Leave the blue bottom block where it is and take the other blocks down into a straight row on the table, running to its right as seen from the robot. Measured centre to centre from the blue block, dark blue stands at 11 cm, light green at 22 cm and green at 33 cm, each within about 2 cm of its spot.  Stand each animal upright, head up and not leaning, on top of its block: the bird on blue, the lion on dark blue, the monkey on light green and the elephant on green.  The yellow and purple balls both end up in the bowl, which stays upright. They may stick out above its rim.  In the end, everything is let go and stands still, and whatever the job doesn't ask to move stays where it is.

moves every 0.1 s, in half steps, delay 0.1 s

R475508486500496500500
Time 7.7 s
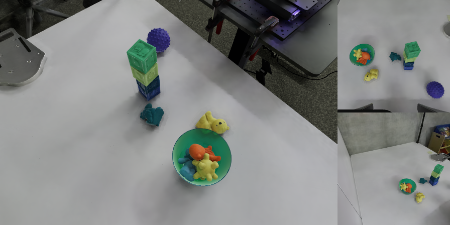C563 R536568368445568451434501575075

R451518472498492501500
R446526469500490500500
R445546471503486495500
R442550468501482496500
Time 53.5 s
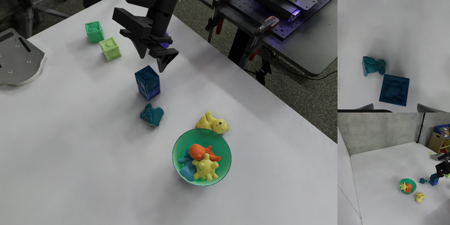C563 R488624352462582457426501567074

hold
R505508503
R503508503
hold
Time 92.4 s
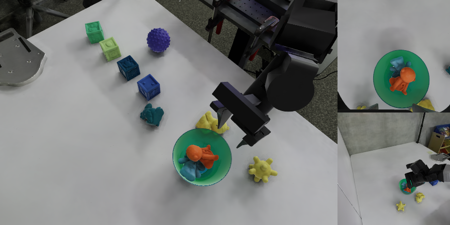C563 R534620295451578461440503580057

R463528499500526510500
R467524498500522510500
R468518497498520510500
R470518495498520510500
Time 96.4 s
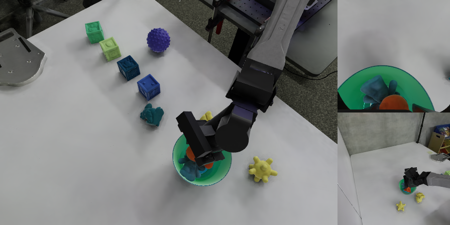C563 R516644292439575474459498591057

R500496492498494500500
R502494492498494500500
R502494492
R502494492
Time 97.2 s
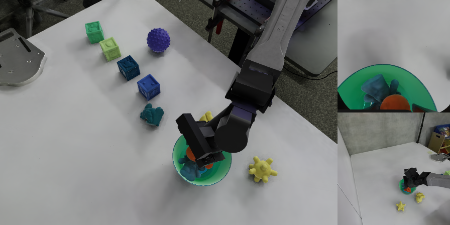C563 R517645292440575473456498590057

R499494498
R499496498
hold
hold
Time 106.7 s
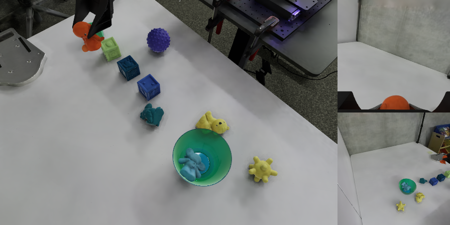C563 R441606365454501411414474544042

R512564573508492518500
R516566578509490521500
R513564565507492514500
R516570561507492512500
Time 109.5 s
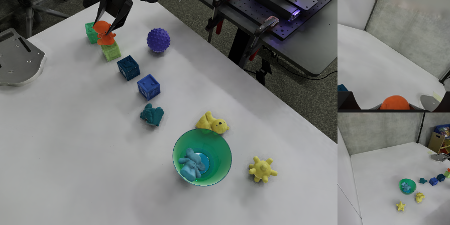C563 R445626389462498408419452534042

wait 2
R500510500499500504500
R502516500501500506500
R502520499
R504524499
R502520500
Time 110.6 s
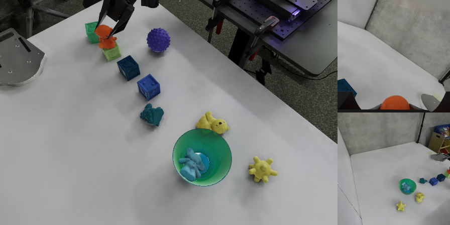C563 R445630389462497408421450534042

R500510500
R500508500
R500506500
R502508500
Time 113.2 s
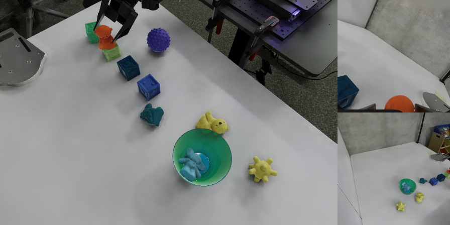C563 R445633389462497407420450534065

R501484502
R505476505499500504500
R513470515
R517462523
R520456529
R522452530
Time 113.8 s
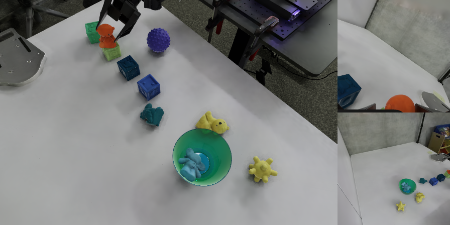C563 R448633391461497408422449535065

R521450525
R520440521
R518428521501496506500
R512426517501496506500
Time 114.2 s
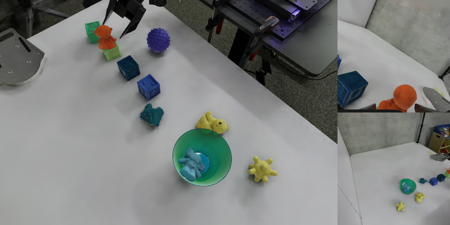C563 R452633395461498408420451535065

R508428516500496508500
R504440509500496508500
R501450504501496506500
R500454500
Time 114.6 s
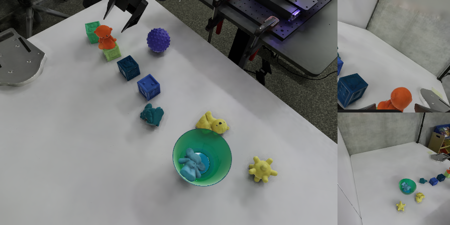C563 R454629398461498408420450535065

R498454500501498506500
R498454501
R496452501501498506500
R494456501501498506500
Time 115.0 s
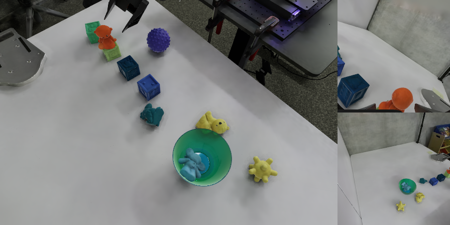C563 R454628397462498408420450534065

R496472501
R500492502
R502506500
R502508500
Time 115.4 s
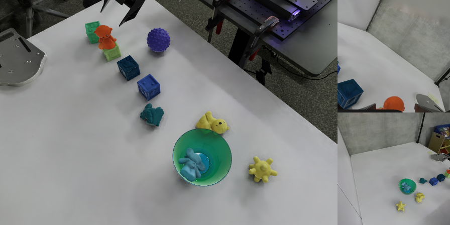C563 R453622398463497407422447533065

R502508500
R502508500
R502508500
R502506500
R502506499
R502506500
R502506500
R497498470497502493500
R491490442495504488500
R488482431495504486500
R484470410495506488495
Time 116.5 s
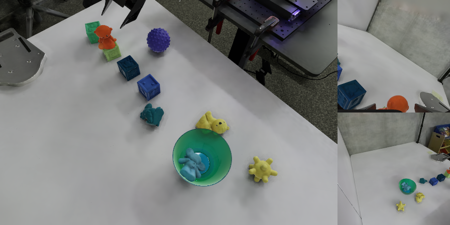C563 R454625395462498407418453534065

R483458406496508491495
R479450409496510493495
R480452438497510497493
R481458440497512497495
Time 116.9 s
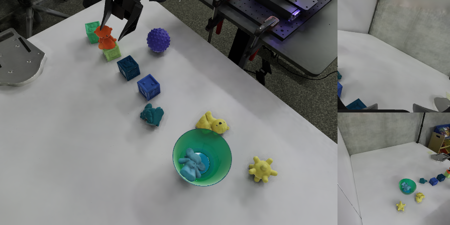C563 R454624380463500407414462534059

R485462433497512493494
R486460421498514491500
R489458432497510497500
R494456429499510498500
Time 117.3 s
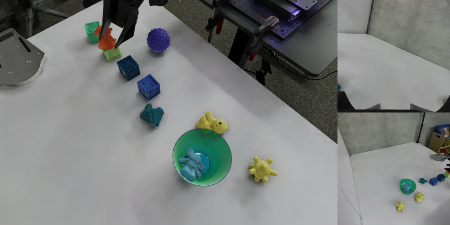C563 R454623369460503408412469537050

R496462429499512494500
R498464421500514490500
R496464437499512496500
R504466433499510496500
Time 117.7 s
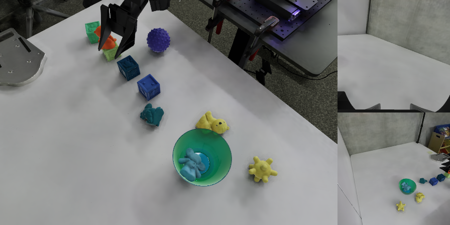C563 R456622358458507409411475539050

R506470432499512494500
R510468424502514492500
R507466438501510496500
R512466433501510496500
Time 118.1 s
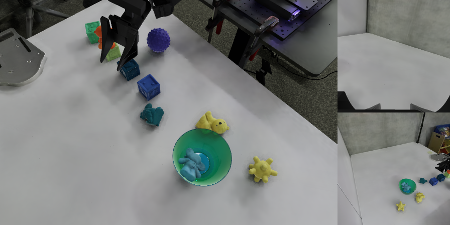C563 R459622347457511410411481541050

R516470434501512494500
R519472428504514493500
R514468442503512497500
R521468437502512499500
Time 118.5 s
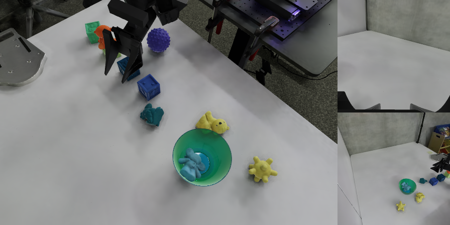C563 R463623337456517412410486542050

R523472438503512497500
R530476433506514493500
R523476446503512497500
R527472445502512499500
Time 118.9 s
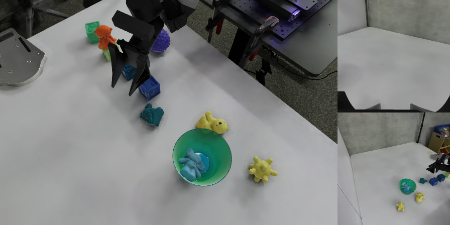C563 R469623327455523414411490544050

R532474444505512497500
R539478441507514496500
R528476449504510499500
R535476449504510499500
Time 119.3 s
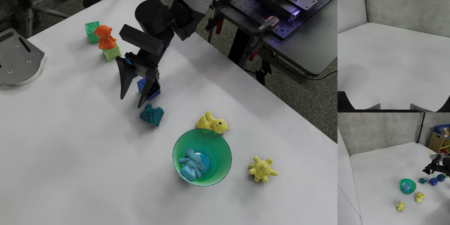C563 R476625319454529416412492546050

R539478450506512499500
R543476447509514498500
R535472455506512501500
R540472454505512503500
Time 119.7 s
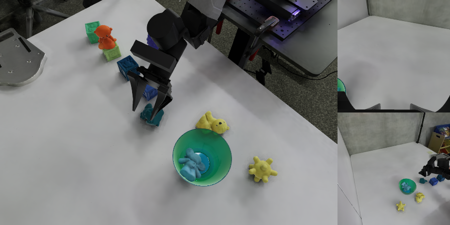C563 R484627311454536419412494548050

R543474457508512502500
R552478455510514500500
R540474462505512503500
R544474461505510505500
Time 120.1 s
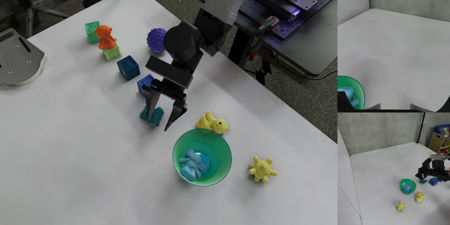C563 R494628305453542423413493549050

R550476464507512504500
R557480466510514502500
R546478470507512504500
R553478469507510506500
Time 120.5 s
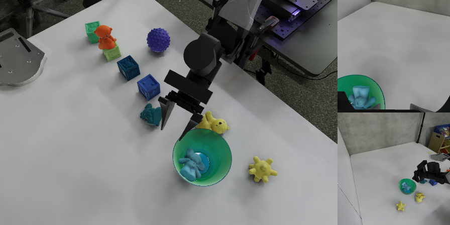C563 R503629299452548426414492551050

R553480476509512506500
R553480478509512506500
R551478477506510508500
R541476481504510507500
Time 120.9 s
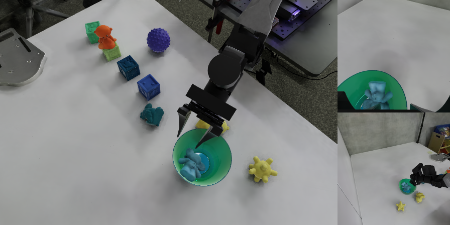C563 R513631295450552431415488552050

R531476489504510507500
R525476491504510507500
R521474491502508509500
R519472490500506508500
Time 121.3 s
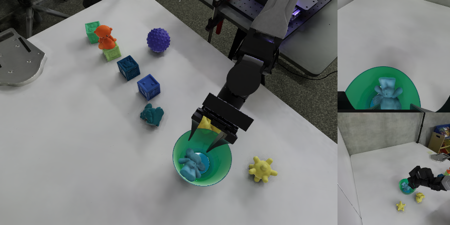C563 R519632294448555434417485553050

R517472490501506506500
R516474492501506506500
R517472488499504506500
R518470486498504508500
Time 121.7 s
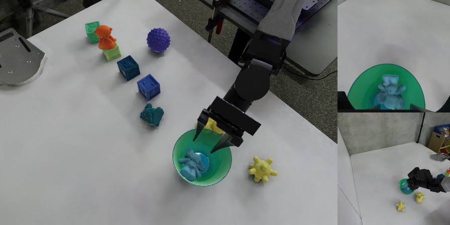C563 R521633293447556437417483554050

R513470489499504506500
R508472492499504506500
R502470490497502505500
R500468490494502507500
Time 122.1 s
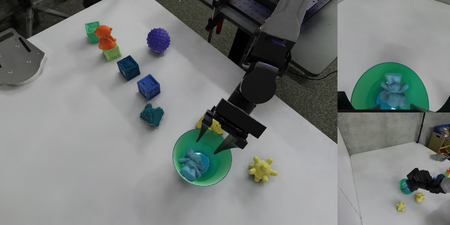C563 R523633293447557438418482554050

R500468490495502505500
R502468490495502505500
R502470490495502505500
R504478493
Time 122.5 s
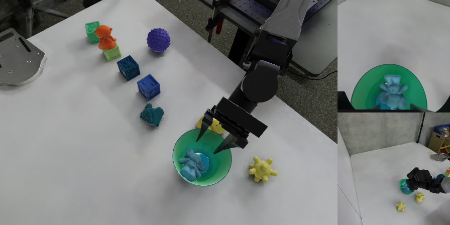C563 R523631293446556437418482555050

R501492496
hold
R500506502
R500506502
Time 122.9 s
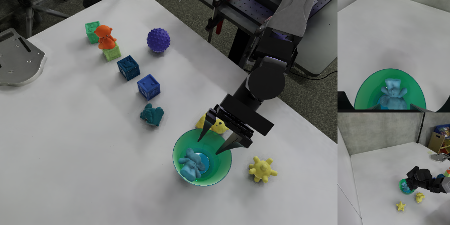C563 R523628292444554437419482555050

R500506502
R500506502
R500506502
R500506502
R500506502
R500506502
R500506502
R487518485
R475530467
R459546449
R457562447504498499500
R463564465506498499500
R467564476
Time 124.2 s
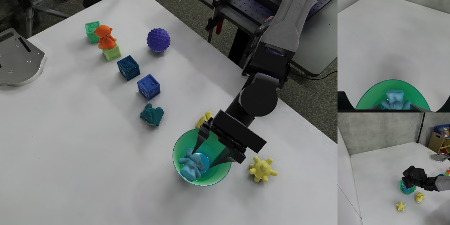C563 R519632284444553436419482556050

R470554479
R472550479
R480542487
R485542494
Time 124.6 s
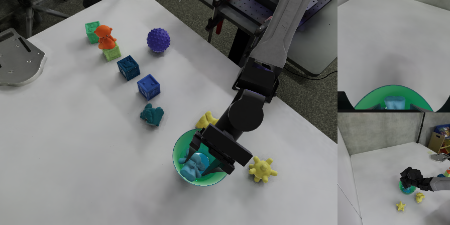C563 R515637281443553437420482557050

R489542495
R489542495
R489544495
R489544495
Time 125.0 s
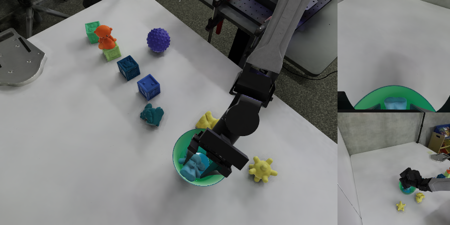C563 R515640280443553437420482557050

R489542495
R489540495
R488534497
R490528498
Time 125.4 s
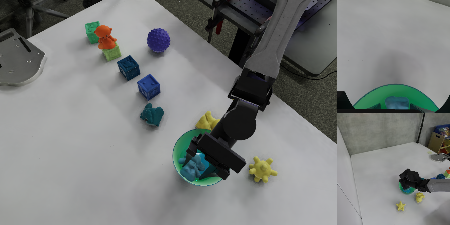C563 R514643279443554437420481557050

R490524498
R490522498
R490522498
R490522498
R492522500
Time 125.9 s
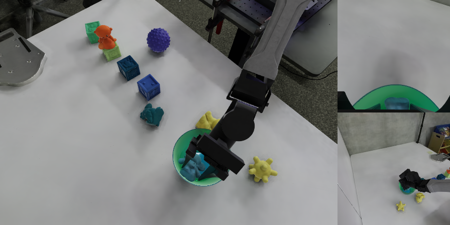C563 R514644279443554437420481556050

R496516501
R500506498
R501498496
R501496496
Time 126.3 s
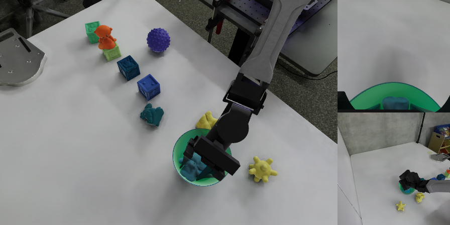C563 R513647280444554437419480555050

hold
hold
hold
R502502500500502498495
R502502500500502498495
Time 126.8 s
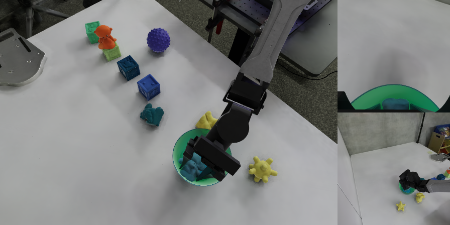C563 R513646279444554437419480555050

R502500500500502500495
R502502500500500500490
R501502502500500500495
R501504502500500498490
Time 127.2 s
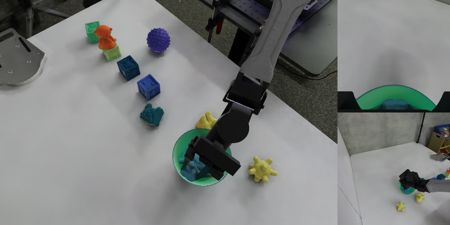C563 R513646279444554437419480555039

R501504502500500498490
R501502502500500500495
R501502502500500500490
R501504502500500500495
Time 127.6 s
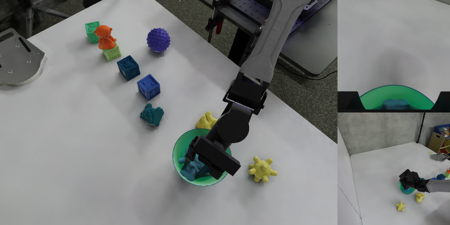C563 R513646279444554437419480555035

R501504502500500500495
R501504502502500499495
R503504503502500499505
R501504502
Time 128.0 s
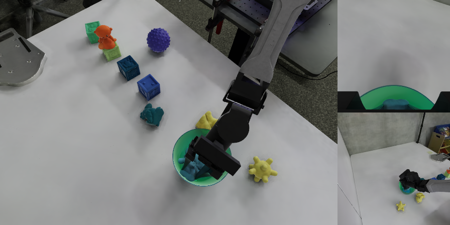C563 R513646279444554437419480555035

R501502502
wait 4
R498492500500502500500
R497484497498502501500
R495472495
R494464492493500503500
R494452492493500503500
R494444492493500503500
R494436492493502503500
R492426492493502503500
R490412489491502504500
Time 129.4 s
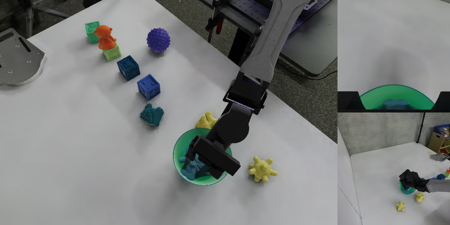C563 R513647280445556438419480555035

R487396487488502505500
R483374477482500508500
R478358470477500511500
R479360468476502513500
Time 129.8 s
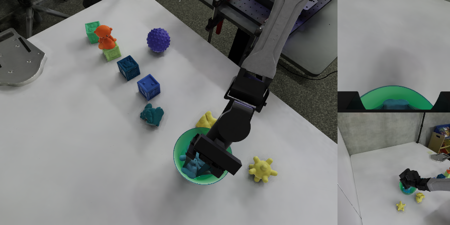C563 R513643280445556438419480555035

R478368472476502513500
R479382475479502511500
R481386475479500511500
R483394477479500509500
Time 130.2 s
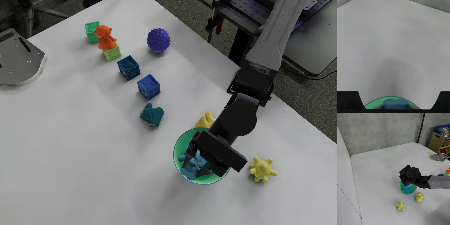C563 R512636278444552436419481556035

R482398479481502510500
R484402482484502508500
R483406484484502508500
R484406482484502508500
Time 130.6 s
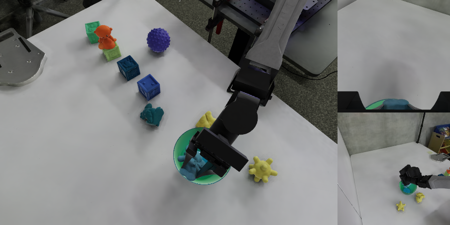C563 R512635277443551435419481556035

R484406482484502508500
R485414484484500508500
R487432487486500507500
R491466494493500503500
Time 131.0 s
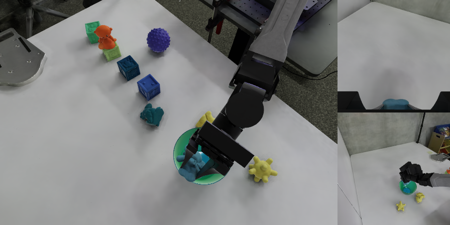C563 R511625275442546433420482557035

hold
R501520502
R502520500
R502518500
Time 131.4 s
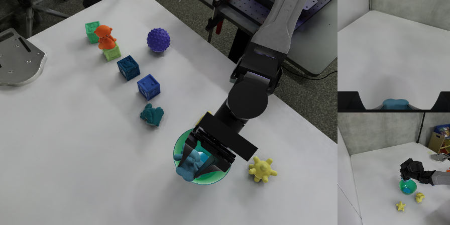C563 R509621275441543432420482558035

R502518500
R502518500
R502516500
R502516500
R502518500
R502518500
R501518502
R503516503
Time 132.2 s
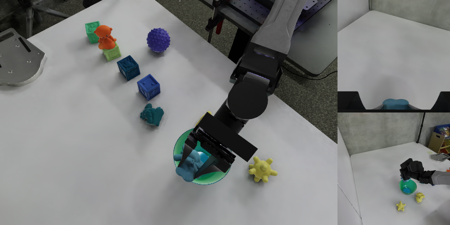C563 R509621275441543432420482558035

R502510500
R502506500
R502504500
hold
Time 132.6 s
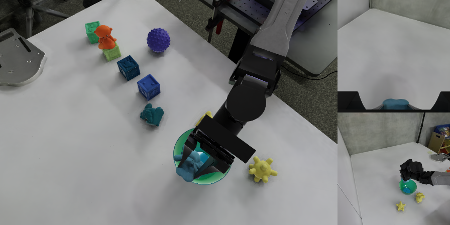C563 R509622275441544432420482558035

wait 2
R494498523514494501500
R488494549528488503500
R482486568536480504500
R472466576535476508500
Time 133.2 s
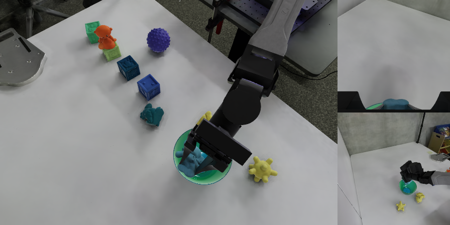C563 R510628280445553436418479553035

R473446578533472510500
R479432573528468511500
R485432571527464508500
R491444574527462506500
